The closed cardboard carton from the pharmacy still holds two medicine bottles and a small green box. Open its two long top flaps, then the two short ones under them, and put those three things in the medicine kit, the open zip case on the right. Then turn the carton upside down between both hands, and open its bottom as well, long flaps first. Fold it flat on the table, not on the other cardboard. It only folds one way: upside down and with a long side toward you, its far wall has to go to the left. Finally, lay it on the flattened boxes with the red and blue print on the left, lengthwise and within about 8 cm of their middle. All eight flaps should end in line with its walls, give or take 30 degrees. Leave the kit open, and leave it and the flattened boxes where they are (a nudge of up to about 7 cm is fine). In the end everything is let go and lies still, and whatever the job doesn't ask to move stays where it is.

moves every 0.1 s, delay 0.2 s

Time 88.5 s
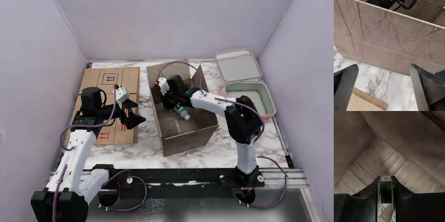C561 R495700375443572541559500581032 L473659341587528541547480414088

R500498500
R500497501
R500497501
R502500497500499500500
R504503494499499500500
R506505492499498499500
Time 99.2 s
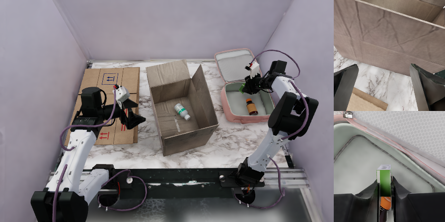C561 R607694398460569560579494561012 L473659341587528541547480414088

R491536491495496505490
R491534492495496505490
R491532491495496505526
R491530490495496505526
R490528490494496505524
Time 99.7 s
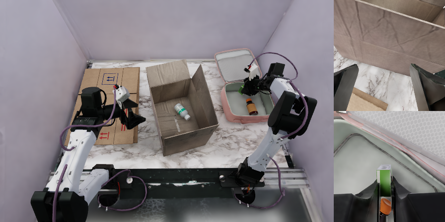C561 R607698399460569560579494560013 L473659341587528541547480414088

R490528489494496506500
R490528489494496506500
R491526489494496505500
R494517492496497503500
R497505497
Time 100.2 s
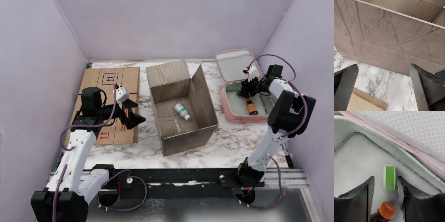C561 R606702398457569558578497562037 L473659341587528541547480414088

R499498499
R499497499
R500498499
R500498499
R500498498
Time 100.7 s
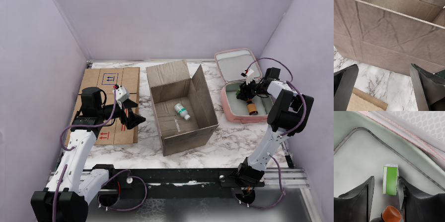C561 R605705397454570555577500564037 L473659341587528541547480414088

R500498498
R500498499
R500498499
R501498500
R501497500
R501498500
R501498501
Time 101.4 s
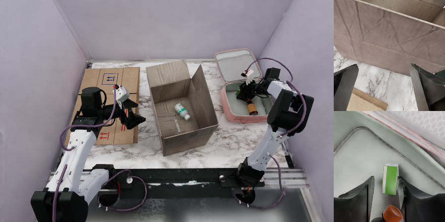C561 R605706396454570555577501564037 L473659341587528541547480414088

R501497501
R501497501
R500474501
R499450501
R491431498501502500500
R484417499504502499500
R469422490503504500500
R457432484500505501500
R449442481498506501500
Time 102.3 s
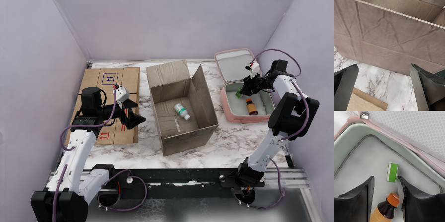C561 R604692395454569556577500563037 L473659341587528541547480414088

R449446480497507501500
R451448480497508501500
R452448482498509500500
R452447484499509500507
R451446486499509499507
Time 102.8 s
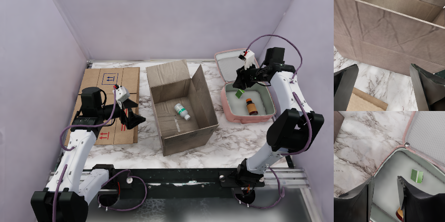C561 R583666387454568558578500563037 L473659341587528541547480414088

R449448486499509499510
R448450487499509498506
R453461488499509498511
R460468491499510497507
R466476494498510497505
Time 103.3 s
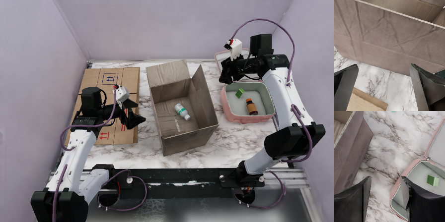C561 R560647381455568558579499562049 L473659341587528541547480414088

R478485500498510497500
R474493504498510497509
R470501505497510496509
R461501505498510495507
R468498507500509496500
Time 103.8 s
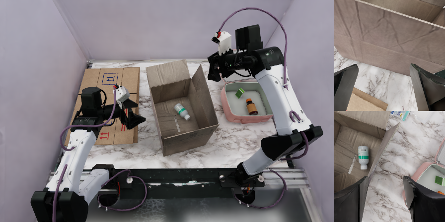C561 R547637376458569559581498559060 L473659341587528541547480414088

R471504509501511495508
R472511510501514495508
R464517510501515494506
R469514510501512495500
R475520513503514496500
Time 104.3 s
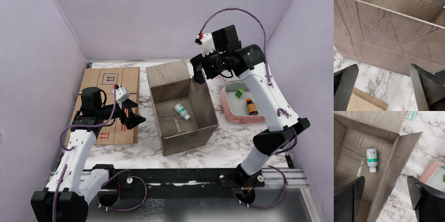C561 R533638373464572559583495556070 L473659341587528541547480414088

R481525513504515496500
R477532512505516496500
R478527511505513497500
R481528513506513499500
R485533516507514499500
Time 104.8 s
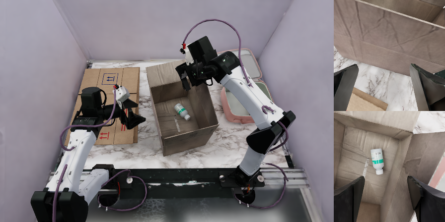C561 R523648371474577559587491549071 L473659341587528541547480414088

R485544514506514499500
R486531512507511500500
R487527512508511501500
R489526513509511502500
R491534511508511501500
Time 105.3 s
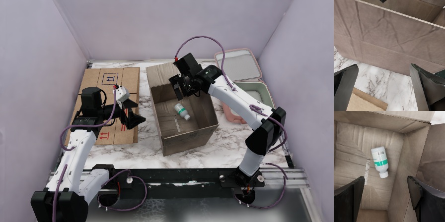C561 R520664370483579559590488542071 L473659341587528541547480414088

R491527509508509501500
R492520510509508503500
R492514512510508503500
R494514511509508503500
R494510510509507502500
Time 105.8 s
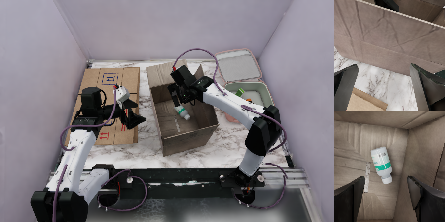C561 R519677370488579560592486537071 L473659341587528541547480414088

R494506510509506503500
R495504509508506502500
R495503509508506502500
R495501509508505502500
R496503508507505501500
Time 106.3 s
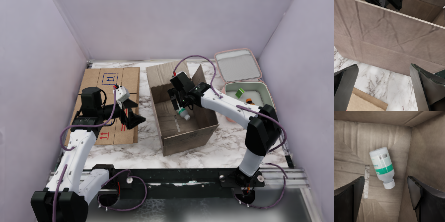C561 R519684369489578561593487534071 L473659341587528541547480414088

R497504507507505501500
R496501508507505501500
R496499508507505501500
R496496508507505501500
R496495508507505501500
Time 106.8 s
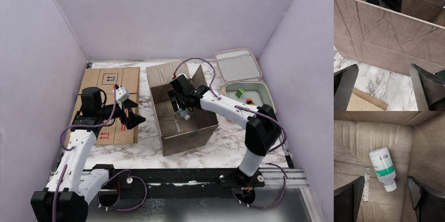C561 R519687369489578562593487533071 L473659341587528541547480414088

R497496508506504500500
R497496507506504500500
R498497507505504500500
R499498506504503500500
R500500504502502500500
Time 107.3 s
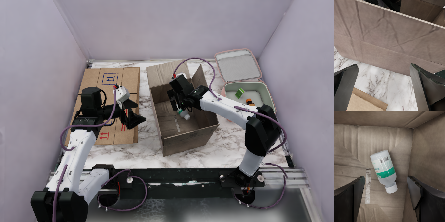C561 R518686370489576564594487531071 L473659341587528541547480414088

R501501502
R501503500
R501504499
R501504499
R500503499
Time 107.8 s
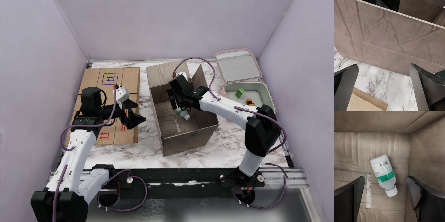C561 R517685372491573568595486528071 L473659341587528541547480414088

R500503499
R500503499
R500502499
R500502499
R500502499
R499517500500498499500
R499532501500496498500
R499535502500495498500
R497535504501494498500
R493527508503493500500
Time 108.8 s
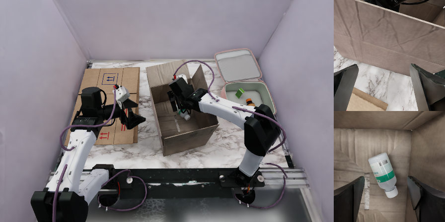C561 R518691371492574566595485529071 L473659341587528541547480414088

R493522509504493502500
R493519509503494502500
R494515508503495502500
R494511508502496502500
R495509506502497502500
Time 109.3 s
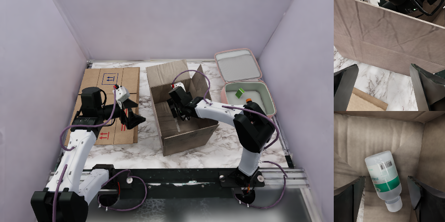C561 R518703370490575566592482534071 L473659341587528541547480414088

R497508505501497502500
R498508505
R499508504
R499508505
R499507504
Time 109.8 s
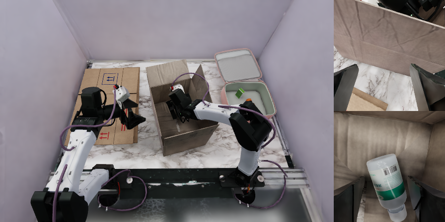C561 R517707371488574566592483535071 L473659341587528541547480414088

R499505504501498500460
R500504503500499500460
R501504502500498500460
R501504501500499500460
R500504501499499500460
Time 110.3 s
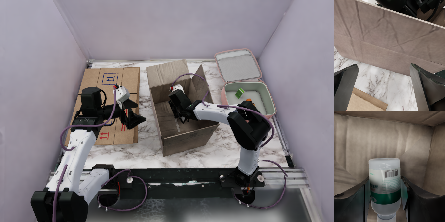C561 R517708372488573567592483535045 L473659341587528541547480414088

R500503501499499500460
R500503500
R500503500
R500503500
R500503500
R500503500
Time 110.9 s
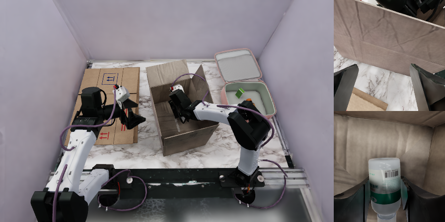C561 R517708372487573567592483536045 L473659341587528541547480414088

R500503500
R500503500
R501503500
R501503500
R501503500
R501503500
R501503500
R501503500
R501503500 L498503515494500496500
R501502500 L496506529488499492500
R501503500 L496505531487499491500
R501503500 L496506536485499489481
R501502500 L497502535486499488481
